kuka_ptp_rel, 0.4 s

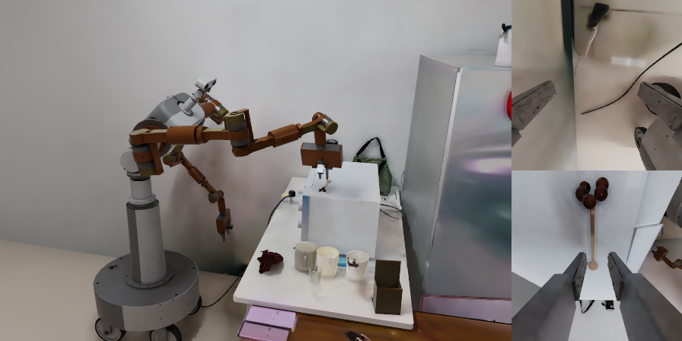R joints 57 62 1 -49 106 82 136, 912 -150 306, 8 37 -93, -99 12 -4, 20. L joints 73 99 -95 -82 11 46 -17, 299 469 -369, 10 2 -99, 2 -100 -2, 84. Base. Camera 1027 -1876 954, -21 92 -34, 97 22 0

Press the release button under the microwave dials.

R: PTP_REL {A1 6.93, A2 -3.62, A3 -8.94, A4 -25.55, A5 -12.59, A6 -2.77, A7 -3.35}
R: GRIP(8.1)
SET_base({forward 0.0, left 0.0, turn_left 0.08})
